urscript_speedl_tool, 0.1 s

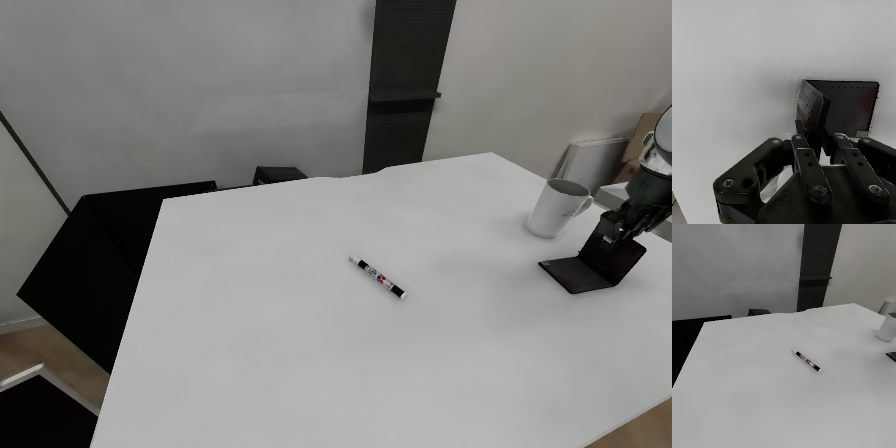R 553 346 399, 9 100 3, -97 10 -22, 23. Camera 427, 1 61 79, 100 -2 0

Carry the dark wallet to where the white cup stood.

speedl(in_tool([-0.003, -0.007, -0.001, 0.00, -0.02, 0.03]), a=5)
rq_move(255)
